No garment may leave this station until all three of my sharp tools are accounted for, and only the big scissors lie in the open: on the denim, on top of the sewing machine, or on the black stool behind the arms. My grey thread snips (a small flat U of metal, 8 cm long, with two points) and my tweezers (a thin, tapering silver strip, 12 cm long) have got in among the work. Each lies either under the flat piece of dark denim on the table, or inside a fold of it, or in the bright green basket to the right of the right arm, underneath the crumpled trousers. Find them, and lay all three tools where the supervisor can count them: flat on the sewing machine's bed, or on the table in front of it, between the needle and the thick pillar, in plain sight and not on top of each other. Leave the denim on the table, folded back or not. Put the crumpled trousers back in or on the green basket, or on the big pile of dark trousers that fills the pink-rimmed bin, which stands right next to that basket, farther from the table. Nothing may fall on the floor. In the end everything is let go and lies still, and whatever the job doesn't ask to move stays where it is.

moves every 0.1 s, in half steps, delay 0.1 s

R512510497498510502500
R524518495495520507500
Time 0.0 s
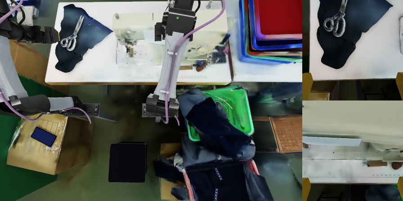C578 R519639349500588548600500500093 L383640348501588548600500498093

R541532489491534509500
R553538487492544513500
R559546485492550515493
R558544483492554515493
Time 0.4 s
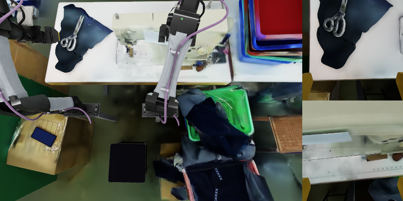C578 R525645347502590543599504486092 L383640348501588548600500498093

R558542483494556515494
R556540481494556515500
R556542479494556515500
R556544477494558515500
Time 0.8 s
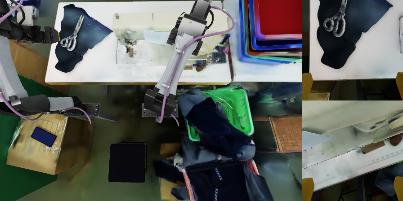C578 R534652343505593536591511460085 L383640348501588548600500498093

R555546475494558513494
R555546473492558513494
R555546471492558513494 L498516514498502500500
R555548469492558513500 L494532529
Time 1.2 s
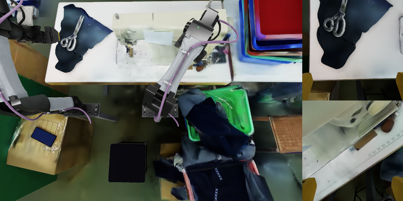C578 R541659339507595531576515436079 L383640348501588548600500498093

R552550465492558513500 L490552550496504501494
R550548463491556511500 L486562564494506501494
R537534473493542509500 L489544556498506502500
R535534473493540507494 L489544560501508504495
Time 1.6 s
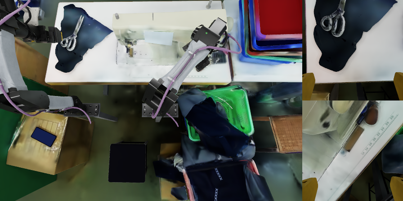C578 R549666334508596525555517418077 L382648354502590543600499497088

R535536471493542509494 L487544560502508504495
R530536470491538509500 L489544558501508504500
R532538466491542509500 L490554562498508502500
R532538466491542509500 L488556564498510502500
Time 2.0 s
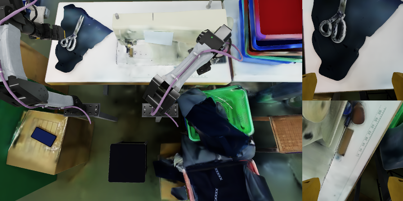C578 R553671331508597522538517409071 L381655362502591541600500495083

R528536466491540509500 L491550558500510502500
R530538464489542509495 L489554560498510502492
R527540462489542509495 L490556564498510502492
R525536463491540509500 L491550558500508502495
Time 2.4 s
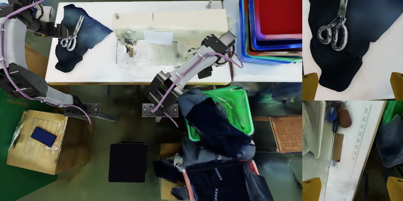C578 R558676327507598518520517403068 L379664370503592538600500492078

R525538459489542509500 L490552562500508502495
R525538457489544509500 L490550566500510502495
R521536459489538509500 L491546560500510502500
R521538457489540509494 L490548566500510502500
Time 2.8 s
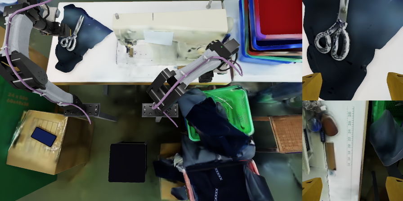C578 R562681322505599515501515401067 L377674377504594535599500490071

R521540455489542511494 L489542570502510502500
R519538457489540509500 L490530568504510501500
R522538453489542511500 L491540570502510502492
R524538453489544509500 L490544568502510500492
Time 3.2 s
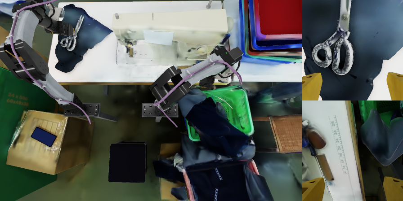C578 R565686317503599512482512402061 L375683386504595532599500487069

R523536455489540509500 L492540564502510500495
R528538448489542509500 L492546564500510500495
R537538443487544510500 L492548567500510500500
R535534445487538510500 L493540559500510500500
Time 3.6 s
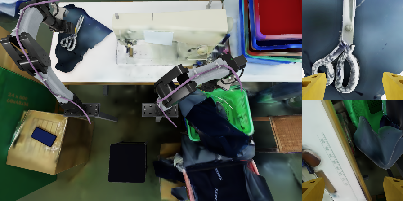C578 R571690311502600509463510408061 L373691394505595530599500484060

R541528444487534508495 L494538551500508498500
R546518450488530503495 L497532541500508498500
R552508451490528501500 L499526538500508498500
R551504457492524499500 L500526532498508498500
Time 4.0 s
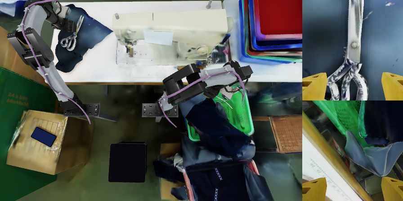C578 R577696304499600506448504415057 L372697402505596529598501482059

R540500465492518501500 L501522524498506498500
R528500468492514501500 L502522518498506496494
R523500471492512501500 L504520514496506497494
R519500471492512501500 L504518514496506497500
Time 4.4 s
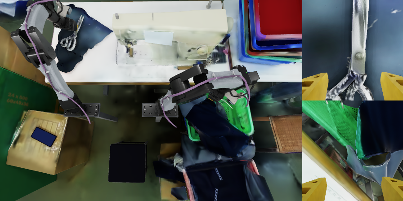C578 R583697300500600505441504419057 L371700406505595530598501480055

R519498473492512503500 L505518509496506497500
R519498473492510503500 L506520503494506497500
R517498474492510503500 L506520503494504497500
R513500474492510503500 L505520505494504497500
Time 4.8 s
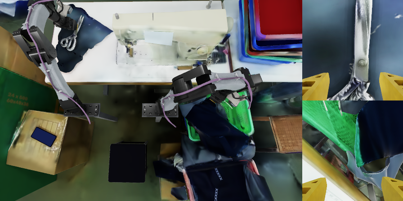C578 R586698298500600504439503421057 L370702408505595530598502479054

R509498477492508503500 L506518501493504495500
R506498481492506503500 L508514497493504495500
R504496485492506503500 L507512495494504497500
R502496486492506503500 L507510495494504497500
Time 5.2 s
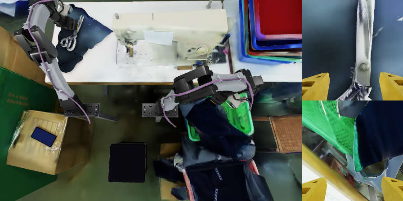C578 R587698296500600503437503422057 L370703409505595530598502479054

R502496488494506503500 L507510495494504497500
R502496488494506503500 L507510495494504497500
R498498488494504503500 L507510495494504497500
R495498489495504505500 L507508495496504497500
R491500493497502506500 L508504497
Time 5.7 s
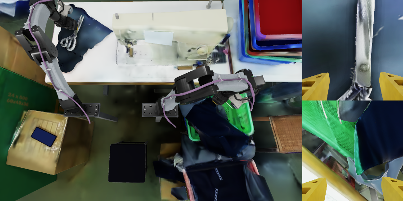C578 R588697295501600502436502423057 L370704409505596528598501478054

R491500495 L506500499
R492500499 L504498501
R494500499
hold
